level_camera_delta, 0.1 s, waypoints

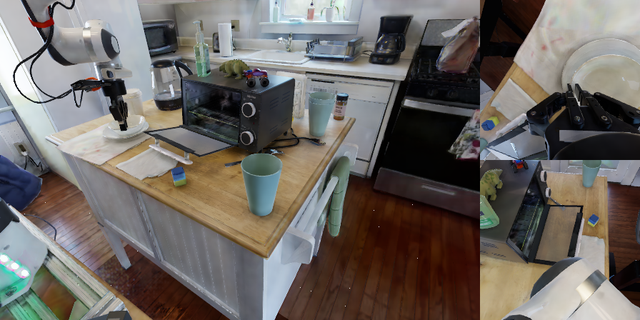R -451 363 822, 5 97 -22, -18 22 96, 13. Camera 413, -2 54 84, 100 4 0

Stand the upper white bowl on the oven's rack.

R501479492499502501487
